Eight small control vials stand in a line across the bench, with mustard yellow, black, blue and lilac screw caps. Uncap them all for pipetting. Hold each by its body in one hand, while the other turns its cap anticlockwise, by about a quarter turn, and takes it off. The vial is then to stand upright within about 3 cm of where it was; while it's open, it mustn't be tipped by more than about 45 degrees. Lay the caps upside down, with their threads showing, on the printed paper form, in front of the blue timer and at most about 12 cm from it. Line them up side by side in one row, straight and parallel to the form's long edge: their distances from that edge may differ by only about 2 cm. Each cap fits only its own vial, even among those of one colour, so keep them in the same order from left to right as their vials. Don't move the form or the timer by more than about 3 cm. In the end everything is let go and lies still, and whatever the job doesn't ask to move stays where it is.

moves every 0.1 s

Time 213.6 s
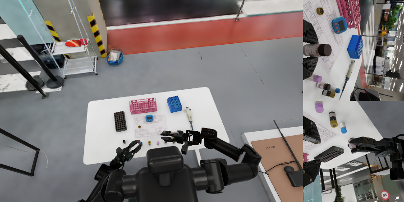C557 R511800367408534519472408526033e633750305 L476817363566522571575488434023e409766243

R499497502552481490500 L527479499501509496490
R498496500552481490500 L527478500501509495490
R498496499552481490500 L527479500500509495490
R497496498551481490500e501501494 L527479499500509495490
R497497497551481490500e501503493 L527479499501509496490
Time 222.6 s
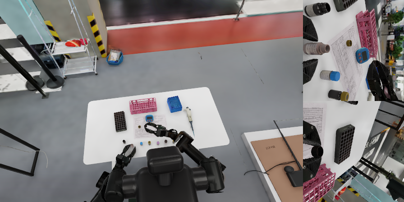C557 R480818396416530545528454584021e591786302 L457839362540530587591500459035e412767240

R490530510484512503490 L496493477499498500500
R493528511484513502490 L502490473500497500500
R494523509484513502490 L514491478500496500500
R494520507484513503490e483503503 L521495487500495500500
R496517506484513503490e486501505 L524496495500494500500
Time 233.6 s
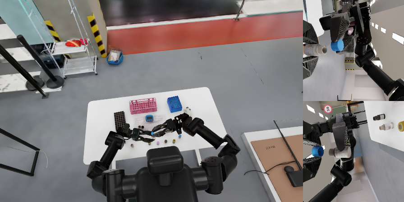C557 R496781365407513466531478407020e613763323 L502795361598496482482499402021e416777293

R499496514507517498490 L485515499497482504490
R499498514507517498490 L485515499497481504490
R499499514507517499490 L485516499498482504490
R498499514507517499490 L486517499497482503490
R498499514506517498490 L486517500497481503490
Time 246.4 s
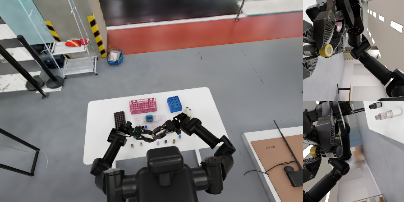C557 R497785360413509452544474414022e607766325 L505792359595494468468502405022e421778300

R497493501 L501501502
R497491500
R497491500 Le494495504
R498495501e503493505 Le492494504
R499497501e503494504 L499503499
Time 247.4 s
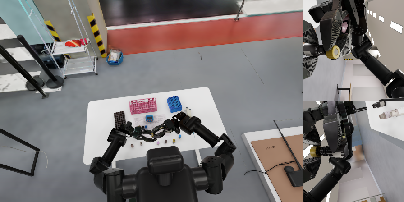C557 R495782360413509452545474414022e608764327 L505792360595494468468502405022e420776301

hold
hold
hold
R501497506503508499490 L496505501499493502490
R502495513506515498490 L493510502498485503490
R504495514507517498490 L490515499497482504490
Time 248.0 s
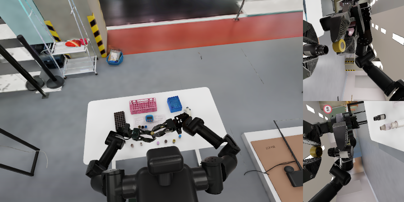C557 R496781365407514466531478407022e613763323 L504795361598496483483499402022e415776294

R502497515507517499490 L492514498497482504490
R502499515507517499490 L492514499497481504490
R501499515506518498490 L493514499497481503490
R501499515506518498490 L494515499497482503490
R501499515507517498490 L494515500497482504490
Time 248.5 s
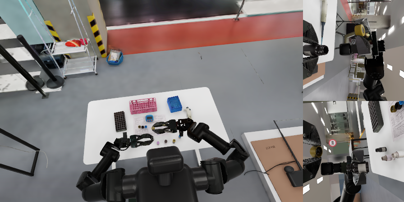C557 R496780375402519500497489401022e621761314 L500803363598503518518494402022e406772277

R501499516507517498490 L494515500497482504490
R501498515507517499490 L494516499497482504490
R500499507481514503490 L495516500497481503490
R500500499455511509490 L496516500497481503490
R499497500448511511490 L497516499497482503490
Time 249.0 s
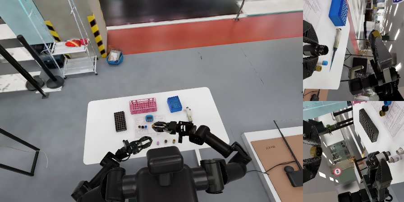C557 R497780379404520519473454415022e622762310 L496811366585511551552492415022e404770264

R500498502447512511490 L496516500497482504490
R500499502447511511490 L496516500497481504490
R501500503447511511490 L498515500497481503490e515507475
R501501503447511511490 L499516500497482503490e519509476
R500502501446512511490 L498516502497481503490
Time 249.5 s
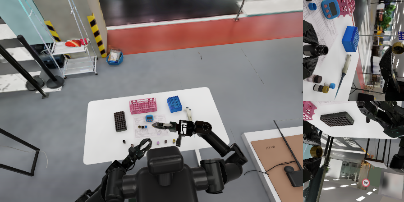C557 R497779380404520520479402498022e618766310 L493820368562520576578494438022e410772253

R499504500446512511490e493514485 L498516502497481503490
R499504497446511511490e493515482 L500516500496481503490
R497515504464508507490 L500514499497483502490
R494528510482505502490 L502511499498485502490
R494531512488504500490 L501511499497488502490
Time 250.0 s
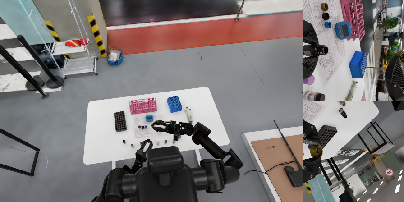C557 R496786383405522521495420560022e614772306 L492827369534526590594497466022e422777246

R495529513489503501490 L501509499497489502490
R495531515489503501490 L500508500498488502490
R495535516489504500490 L502509499498487502490
R497521509493503500490 L502507498498493501490
R497521509493503500490 L502511498499496500490
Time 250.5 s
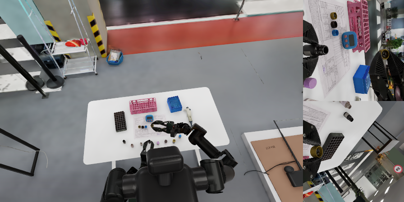C557 R494800389406525523499431573022e607776308 L491830369516530594599499483022e432781243

R496527513490504500490 L498516500499495501490
R495531513489504500490 L500518501499495501490
R495530513488504501490 L501514502
R495532515486504501490 L501515501
R496525511489503500490 L500511500
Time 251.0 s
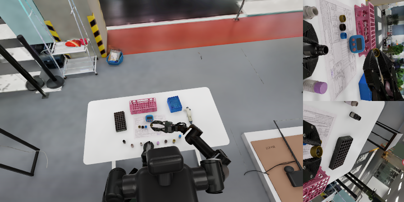C557 R493814396407529524505447585022e599779311 L491838369511531595599500488022e436783244

R496524511489504500490 L501506500500500500514
R494528512486506500490 L501502500500500500514
R493530511483506500490 L501501499500500500512
R493526509483506501490 L501499499500500500506
R494521508484506501490 L500497490
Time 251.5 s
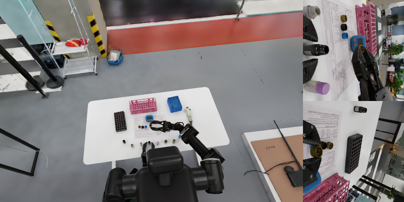C557 R491827401409535524515471595022e592781314 L491839369511530595599500489035e436783244

R494519506484506500490 L499495482
R495514505484506501490 L504496479
R494512504484505501490 L510495481500502500500
R495511504487504500490 L515496486500504500500
R495508504490504501490 L515497490500504500500
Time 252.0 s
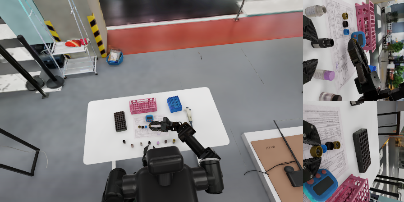C557 R489834404411540523524497597022e586782316 L494836361514530594599500486035e435781240

R496507502495502501490 L514498493499504500500
R496508501 L513500494499504500500
R496507501 L511499496500504500500
R496507500 L511499497500504500500
R496506500 L508499498500504500500
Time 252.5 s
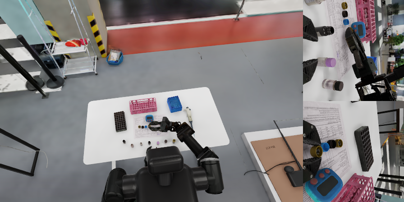C557 R488838405412541523525500597022e583782318 L500836359520531593598500479035e434781240

R496506500 L508499499500504500500
R495505499e500497506 L507500499500505500500
R496505499e502496506 L508500499500505500500
R498505499 L507500499500504500500
R499505499 L506499500500503500500
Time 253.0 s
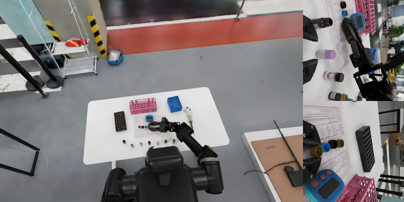C557 R486840405411540523524499597022e583781320 L504836358527531591596500472035e432781241

R499503500499500500514 L506499500500504500500
R499503499499500500507 L506500500500504500500
R499503499500500500505 L504500500
R498501498
R498501498
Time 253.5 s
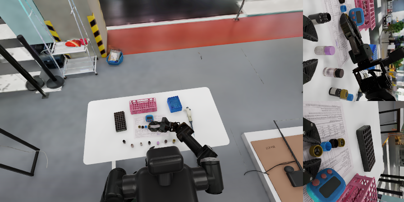C557 R486840405411540523525500597028e582781320 L506836358530531590595500468035e432781242

R498501498
R498501498
R498501499
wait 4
R501489500 L503505511
R503477499 L507509522
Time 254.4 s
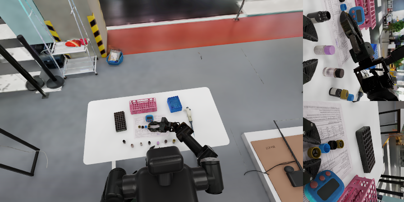C557 R486838405412541522524500597028e584781319 L507837361531531590595500468035e433782244

R508467495506497499505 L507508523
R512465491513495498505 L506506518
R510477492511496499500 L504505510
R510480485510495499500 L503503507
R514479480512494498500 L502503505
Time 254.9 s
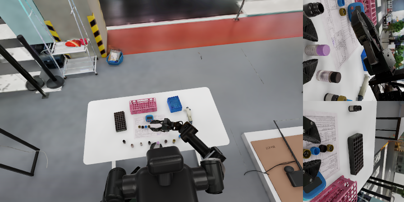C557 R491825400411539523517482597033e595779315 L509839368530531590595500468035e437785249

R514481482511495499500 L502502504
R513482480511495499500 L501501502500500500474
R515480477512494498500 L501501501500500500474
R513483480510495498500 L500501501500500500480
R513483479511495499500 L500501501500500500489
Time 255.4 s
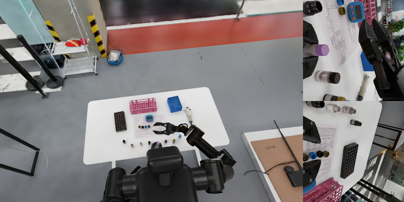C557 R497816389410537522507463593033e608775308 L509840369531531590595500468021e437786250

R515482475513494499500 L500501500500500500489
R515485479510495498500 L500501500500500500489
R515483476512495498500 L500491500
R518478471516493498500 L499482500
R519478469516492498500 L496470499500501499490
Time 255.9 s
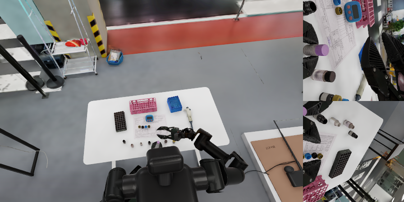C557 R505807377409535521496441581033e621768301 L509835368531531590594500467021e435785249

R518478472516492498500 L493466498500502499490
R515482477517492498500 L493466498502507496490
R513485481517492497500 L493471498502511494490
R507491489531488494500 L489476498502511495490
R502496496546483491500 L490474498502511495490
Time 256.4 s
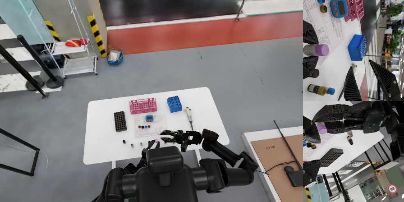C557 R511800367407533518478413545033e629759298 L507822367547527584588493453021e423779248

R501500501551482489500 L491475497501512495490
R501498503552482490500 L490474498502512495490
R500496501552481490500e499501499 L491473498502512495490
R500496501552481489500e501501496 L493474497502512495490
R499495500552481490500 L495473498502512494490
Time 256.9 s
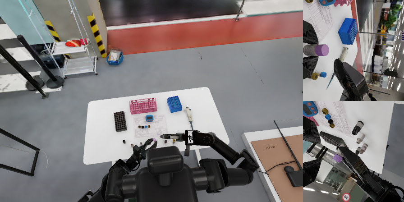C557 R511800368408534519461424448033e629758299 L504810364568520571574485434021e409771252

R498496498552481490500 L496474499502512494490
R497490493538487494500 L497475500502512495490
R494484488523492499500 L499477500502512495490
R492478486517494501500 L500479500502512495490
R492474486517495501500 L500482500502512495490
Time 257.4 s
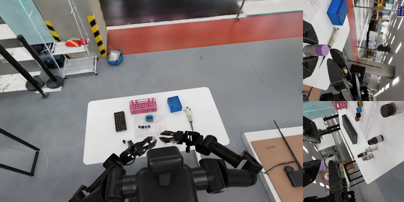C557 R509793365406529520471467410033e632755296 L504799362584511553554479419021e403768258

R492474486518495502500 L500484501502511495490
R494478488518495501500 L501486502502511495490
R495485490517495501500 L501488502502512495490
R496487493517495501500 L502489502501512494490
R498494495509497501500 L501493502501506496490
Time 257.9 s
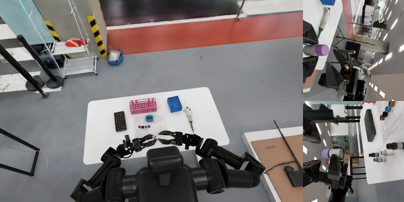C557 R506784360404520520479496402033e634753293 L505793362594502535535477409021e403769265

R500498498 L500498502
hold
hold
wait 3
R491503502
R483506503
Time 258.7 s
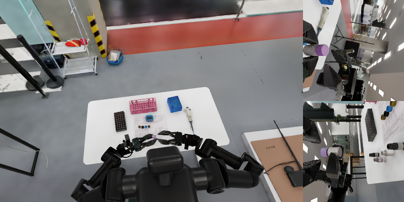C557 R504785361404520520479496402033e632755293 L505792362594501535534477409021e404770266

R481505503
R485504503
R488504503
R490503502
R493502502501500500477
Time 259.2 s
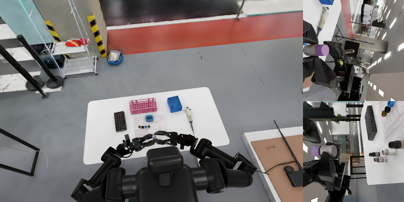C557 R498787362404520519480497402031e627762295 L505792362594501535534477409021e404770266

R496501501501500500477
R498500501500500500482
R499499500500500500490
R499499500497492501490 L500499499503508499490
R499499499494485502490 L500499498506516499490
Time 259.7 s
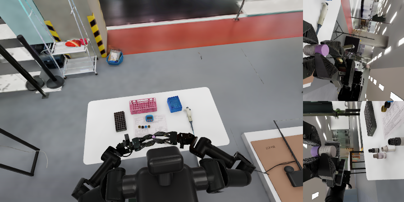C557 R497787361403520511488493401020e626763298 L505793361596500527526479406021e405771269

R499498502494483502490 L500499502507518499490
R499499502494483502490 L500499502507518498490
R499499503493483502490 L500499503507517498490
R499499503493483502490 L500500503507517498490
R499499503494483502490 L499500503507517498490
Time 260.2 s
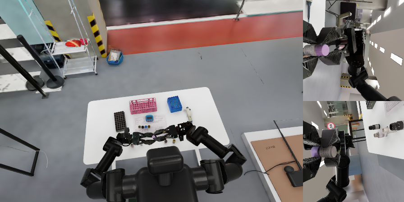C557 R497786360404515476521481404020e617767311 L506792359600494493493491401021e412776285

R499499502494483502490 L499500503507517498490
R498498503493482502490 L499500504507517499490
R498498503493482501490 L499501504507517499490
R497496504496490500490 L499500505504509499490
R496494504 L500500505
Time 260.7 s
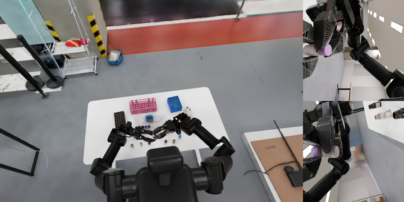C557 R497785360413509452544473415020e606768324 L505792359595494468468501405021e421778300

R496493501 L499500502
R496492500
R496492500e505492506 Le494494504
R497494500e505491506 Le493494505
R500499500 L499502500
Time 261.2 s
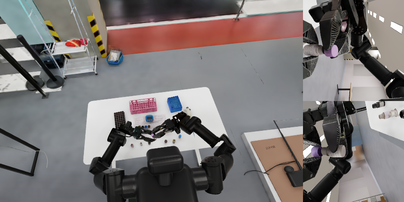C557 R496782361413509452545473415020e607765326 L505792360595494468468502405021e420776301

hold
hold
hold
hold
hold
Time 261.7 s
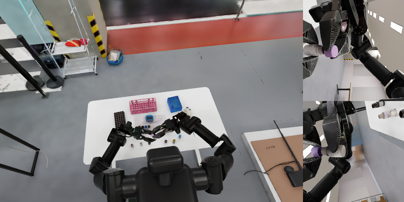C557 R496782360413509452545473415020e607765326 L505792360595494468468501405021e419776301

hold
hold
hold
R502498507503508499490 L498506501499493502490
R503495513506516499490 L496512502498486504490
R506495515507518498490 L495516499497482505490
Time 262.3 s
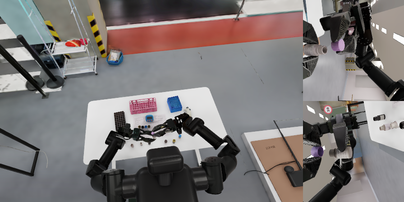C557 R496781365407513466530477407020e612764322 L504795362598497483483499402021e415776295

R505497515507517498490 L498515499497482504490
R505498517507517498490 L499516498497482504490
R504499516507517499490 L500517500498482504490
R504499516507517499490 L501517499498482504490
R505501516507517498490 L503516500497481504490
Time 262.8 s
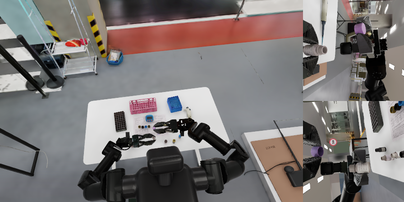C557 R498781375402519500498490401020e621762313 L504804364598505518518495402021e408774278

R505500517507518498490 L503515499497481504490
R504499516506518498490 L504515499497482504490
R502499507480514502490 L504516499497482505490
R501500500455511508490 L505516500497482505490
R500498501448511511490 L505515500497482504490
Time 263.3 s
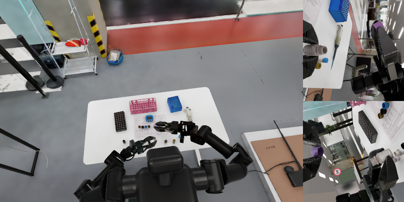C557 R500781380404520519473454415020e623762309 L505812366585515550551494414021e407772265

R500498503448512511490 L506515500497482503490
R501499503447511511490 L507515499497482503490e517509475
R501499502447511511490 L507516498497481504490e521511475
R501500503446512511490 L506515500497481504490
R501502501445511511490 L506515500497481503490
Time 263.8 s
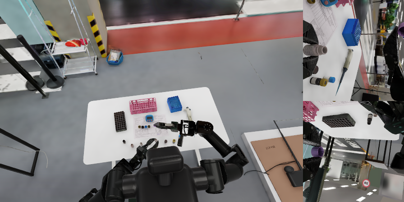C557 R500779380404520520479402497020e619766310 L506821368561523576578496438021e415777255

R499518506460509507490 L506514499497482503490
R497532512477506502490e485515498 L506515498497483503490
R497526509488503501490e486513499 L505509498498489502490
R498524511489504501490 L505509498498490502490
R498529514486504501490 L501511500498487503490
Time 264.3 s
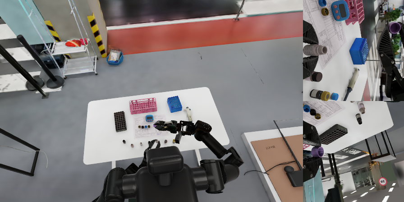C557 R499791385405523521485408535020e614771309 L507826369538528588592500461021e427782249

R497529513487504501490 L505510498497488502490
R498529514487504501490 L505520498498494501490
R499531516485505501490 L505527500
R499526513487504500490 L502527500
R498526513486504501490 L502518501
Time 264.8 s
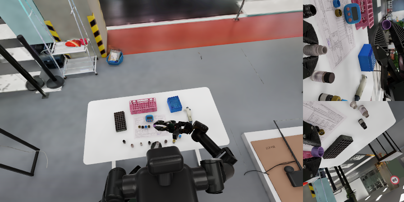C557 R499805392406527522490419558020e607774312 L509836368530531590595500468021e435785249

R498529515484505502490 L502515501
R499523510489504500490 L502511500
R498521510488504500490 L501505500500500500515
R497524513483505501490 L501502500500500500515
R496529513480505501490 L501501499500500500513
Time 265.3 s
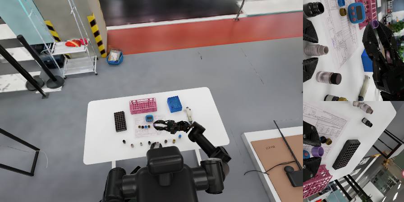C557 R498818398408532521496438578020e600777316 L509840368530531590595500468032e436785250

R497527511481506501490 L501499499500500500506
R496523510481506501490 L499496491
R495521507480506502490 L496495483
R495517507481506502490 L493490480
R496516506481506501490 L493484482
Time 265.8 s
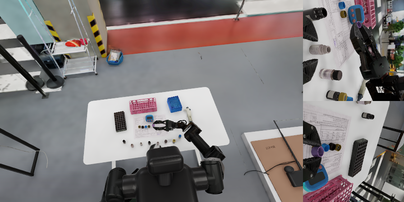C557 R497829402409537518506469595020e593779318 L507837363530531590595500468035e433783246

R496512506481506501490 L494481489
R496510505481506501490 L494482493
R496509504482505501490 L495483496
R496508504484505502490 L495486497
R496507504491503501490 L496488498
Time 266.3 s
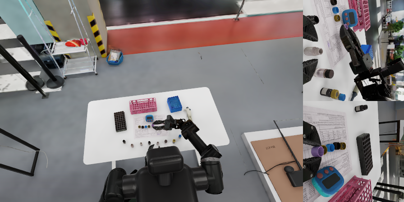C557 R495835404410541514515499599020e588779321 L505828360530531590595500468035e428779242

R496507502 L496489498
R496507502 L497491498
R496507501 L497493499
R496507501 L497494499
R496506500 L497494498
